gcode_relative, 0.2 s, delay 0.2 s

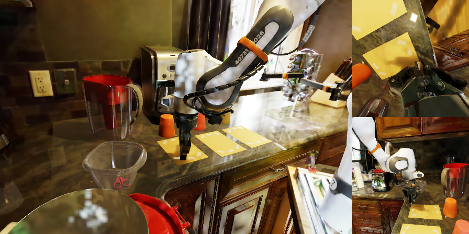R 498 25 36, 2 -2 -100, -41 91 -2, 13. Camera 326 593 416, 31 -87 -37, -94 -35 4

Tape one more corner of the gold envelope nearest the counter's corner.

G91 G1 X15.4 Y-49.8 Z-1.3 A-0.1 B0.1 C-6.6 S0.0
